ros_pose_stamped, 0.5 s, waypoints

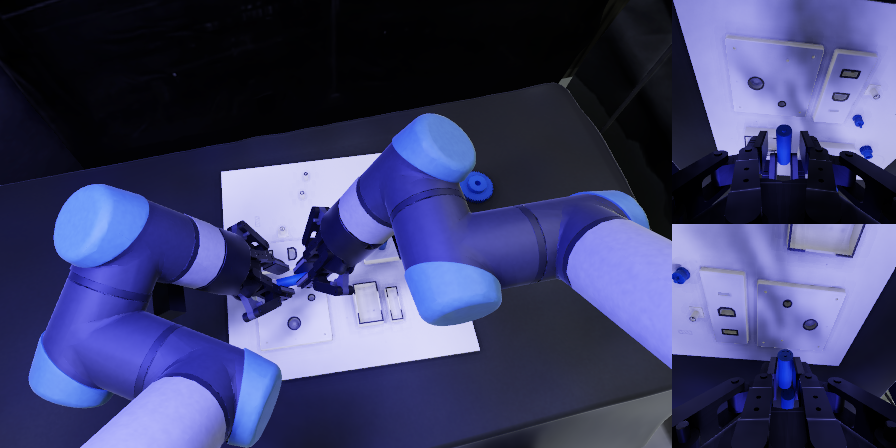R 380 -20 122, 0 50 -87, -100 0 0, 13. L 380 19 119, -1 -50 -86, 100 -1 0, 29. Camera 146 8 748, 43 -12 -90, -26 -97 1
right_pose: {position: {x: 0.3800, y: -0.0199, z: 0.1216}, orientation: {x: -0.683, y: 0.684, z: 0.181, w: 0.183}}
right_gripper: {position: 0.0135}
left_pose: {position: {x: 0.3804, y: 0.0194, z: 0.1189}, orientation: {x: 0.685, y: 0.680, z: -0.186, w: 0.183}}
left_gripper: {position: 0.0295}

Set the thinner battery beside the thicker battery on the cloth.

right_pose: {position: {x: 0.3801, y: -0.0200, z: 0.1215}, orientation: {x: -0.683, y: 0.684, z: 0.181, w: 0.183}}
right_gripper: {position: 0.0002}
left_pose: {position: {x: 0.3803, y: 0.0203, z: 0.1193}, orientation: {x: 0.685, y: 0.680, z: -0.187, w: 0.183}}
left_gripper: {position: 0.0000}
